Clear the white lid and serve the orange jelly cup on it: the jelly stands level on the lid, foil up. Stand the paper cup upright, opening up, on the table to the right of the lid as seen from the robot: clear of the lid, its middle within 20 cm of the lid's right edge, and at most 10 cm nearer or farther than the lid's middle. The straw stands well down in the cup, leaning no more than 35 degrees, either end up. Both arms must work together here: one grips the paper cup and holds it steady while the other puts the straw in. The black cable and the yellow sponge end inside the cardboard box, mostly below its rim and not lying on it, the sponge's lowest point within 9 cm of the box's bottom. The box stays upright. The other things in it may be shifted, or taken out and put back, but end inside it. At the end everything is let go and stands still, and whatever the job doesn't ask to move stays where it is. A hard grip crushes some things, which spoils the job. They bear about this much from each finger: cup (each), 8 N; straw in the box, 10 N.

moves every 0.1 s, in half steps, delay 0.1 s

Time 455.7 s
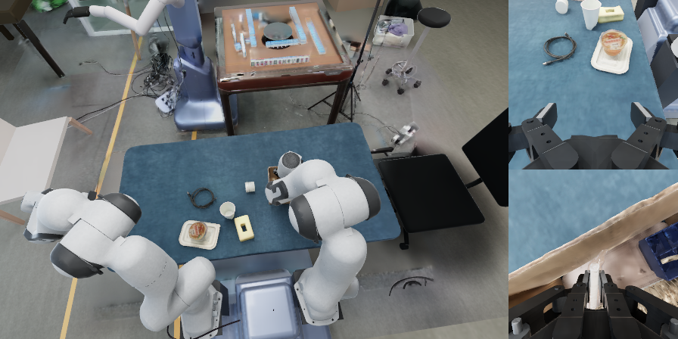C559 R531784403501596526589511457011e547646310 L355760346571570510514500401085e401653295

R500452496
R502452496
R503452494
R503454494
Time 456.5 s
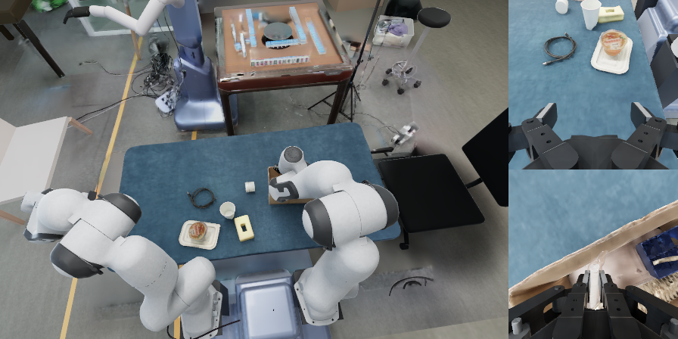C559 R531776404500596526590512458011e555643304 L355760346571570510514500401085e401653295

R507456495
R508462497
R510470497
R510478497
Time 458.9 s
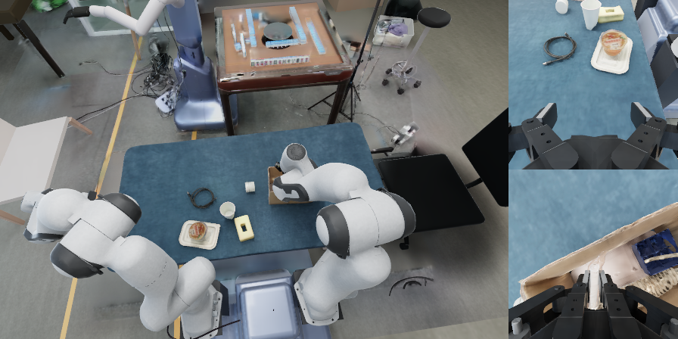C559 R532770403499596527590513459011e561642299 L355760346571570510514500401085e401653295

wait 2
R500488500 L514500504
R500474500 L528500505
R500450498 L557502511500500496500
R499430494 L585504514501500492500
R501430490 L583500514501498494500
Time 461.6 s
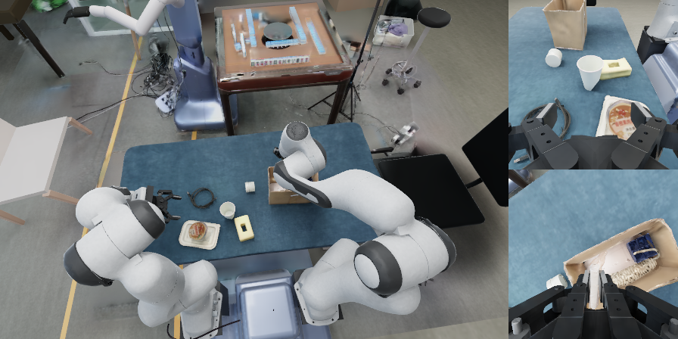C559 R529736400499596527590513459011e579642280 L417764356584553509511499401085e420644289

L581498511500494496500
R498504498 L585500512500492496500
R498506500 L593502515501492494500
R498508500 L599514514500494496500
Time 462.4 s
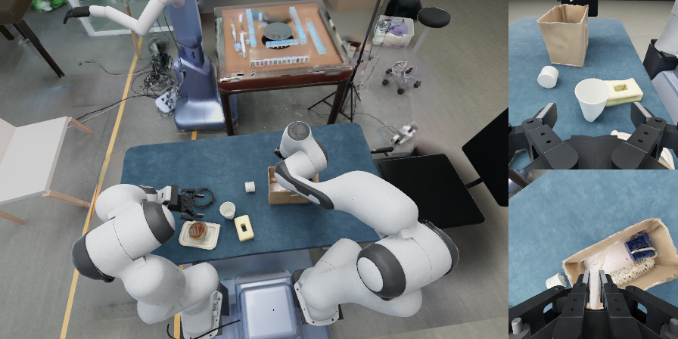C559 R530735399499596527590512459011e580643279 L442769360587549509512498401085e425644290

R498502504 L542532505
R498502504 L536532506
R498502504 L532532506
R498502504 L527532507
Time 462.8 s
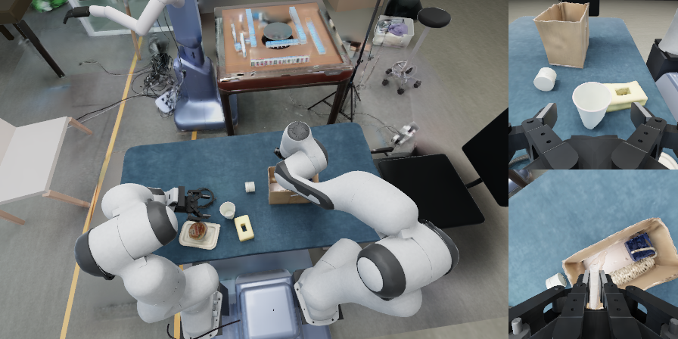C559 R530735399499596527590512459011e580643279 L446771360587549510513498401085e426644291

R498502504 L525530507
R498502504 L523530507
R498502504 L521528507
R498500504 L521528507
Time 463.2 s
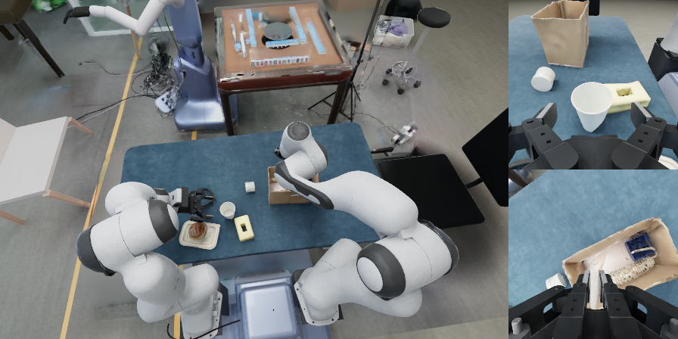C559 R530735399499596527590512459011e580642279 L448774360587549510513498401085e426645293

L519524506
L515520506
L511516505
L509514505
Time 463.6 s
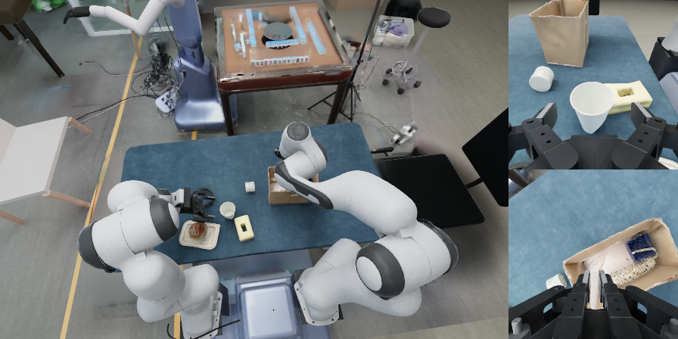C559 R529736399499596527591513459011e580642279 L450775361587549510512498401085e425645294

L507514505
L508512503
L506510501
L504506500
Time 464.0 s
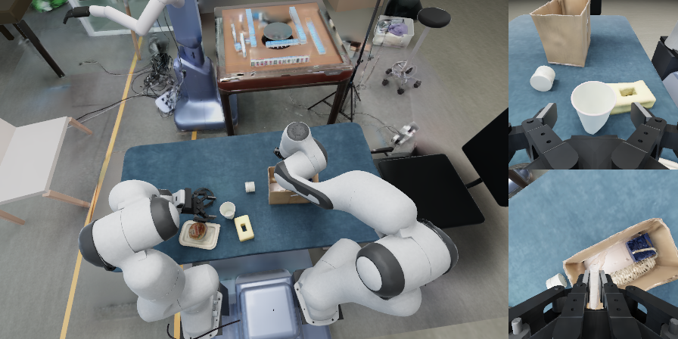C559 R529736399499596527591513459011e580642279 L451777361587549512514499401085e425645295

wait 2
L498496502
L498496502
L498496502
L498496502
L498496502
L498496502
L498496502
R487500490504498500500 L510504503
R476498483510498499500 L522512505
R452494466520496498500 L536522506
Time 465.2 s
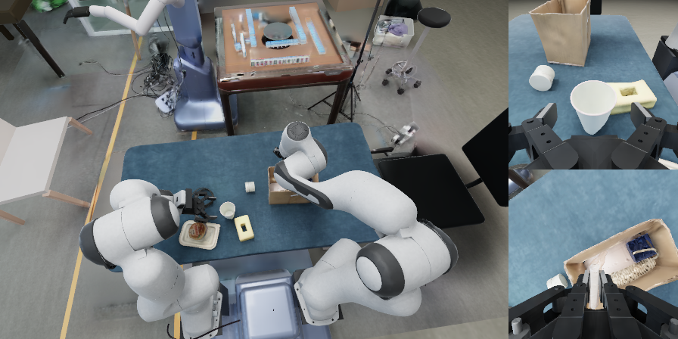C559 R528735399499596529591513460011e579642279 L451777362587548512514500401085e425646296

R435492450526496499500 L544532503
R442494443526494501500 L542534499
R445494435526494503500 L537536494
R447494435528494503500 L533534496
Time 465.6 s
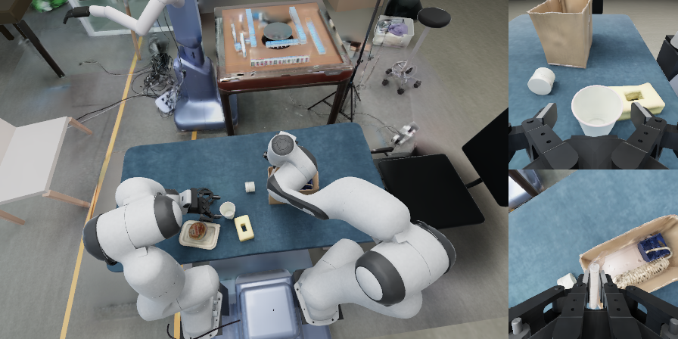C559 R516735394500592540592515463011e578642276 L457780363586549512514500401085e426646298

R445494435530496501500 L530532498
R460496445524496501500 L525526497
R458504449522498501500 L523524497
R455510453522498503500 L522522499
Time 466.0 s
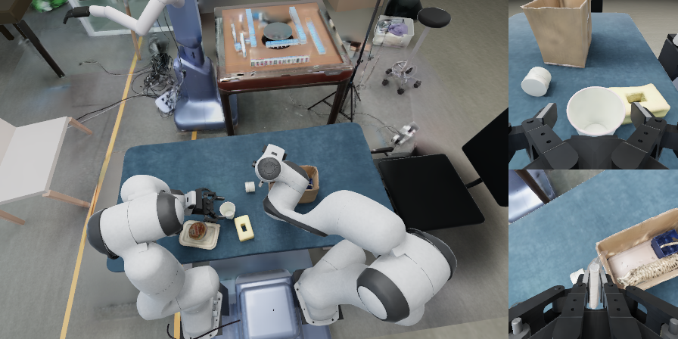C559 R506735386500586551593519468011e577643271 L461783363587549512514500401085e427648301

R447516452522498503500 L522524499
R460516459518498502500 L520522498
R458522461516498500500 L520522498
R454526464516498500500 L522522499
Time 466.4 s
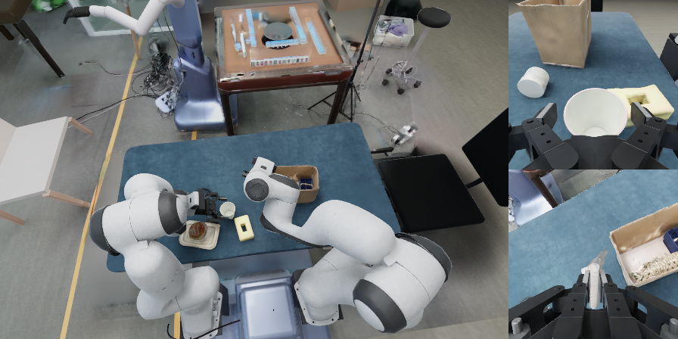C559 R496737379499581559593523471011e573643268 L463784363586549512514500401085e427648302

R442532463518498500500 L522522501
R453530470512498499500 L520520500
R449534472512498499500 L520520500
R447534474512498499500 L520520502
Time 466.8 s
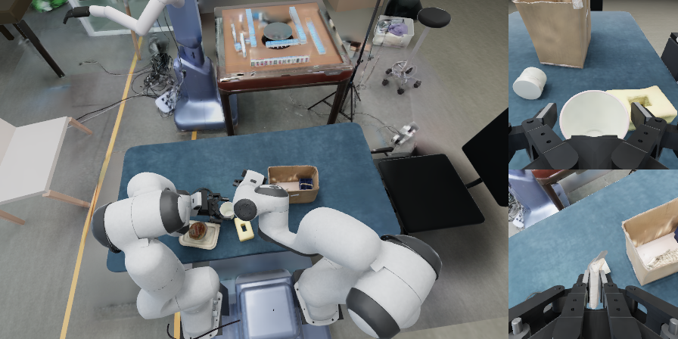C559 R486741372498575566593525474011e567642267 L466786363586549512514500401085e427649304

R437534473516498500500 L520522502
R446528480512498499500 L518520502
R451530484510500497500 L514518504
R462530494508502497500 L508514503
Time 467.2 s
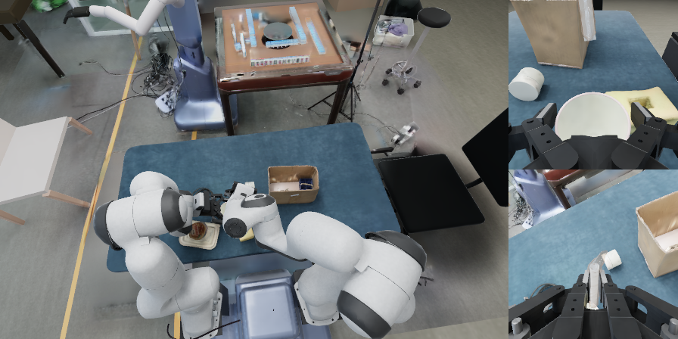C559 R477746366496570571594527478011e562641269 L468787363586549512514500401085e428649305

R468530498508502497500 L505512505
R472528501506502497500 L503510506
R479524504506502497500 L503510506
R489522509504502496500 L504510504
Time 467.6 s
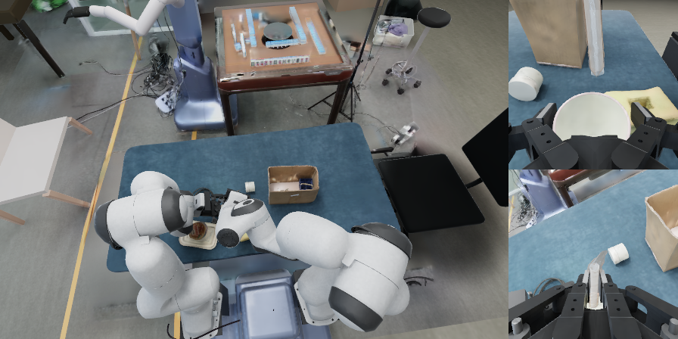C559 R472749364496569573594528479011e558641272 L468788363586549512514500401085e428650306

R495520511 L504508504
R501518512 L504506502
R503518512
R503518512
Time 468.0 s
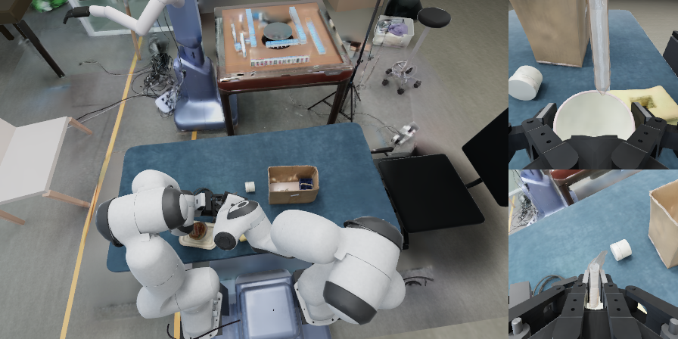C559 R471753363496568573594528479011e555641275 L469789364587548512514499401085e427651307

R503518512
R503516512 L498496500
R505510513 L498496500500500500482
R504506515 L498496500500500500482
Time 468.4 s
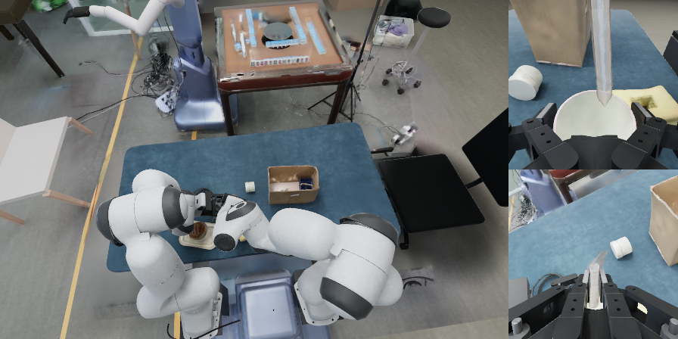C559 R470755363496568573594528479011e554641277 L469789364587548512514499401083e427651308

R506500515 L498496498500500500484
R506500515 L498496498
R508500515 L498496498
R509500513 L498496498
